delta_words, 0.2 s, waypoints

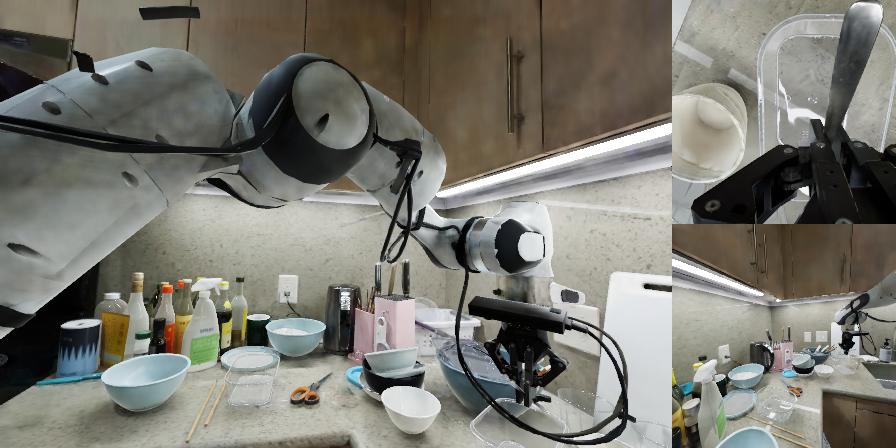R 347 262 539, 0 100 0, -67 0 74, 9. Camera 405, 0 -6 100, 100 -4 0

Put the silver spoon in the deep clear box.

R left 4 down 17 away 1 tipaway 0 close 9
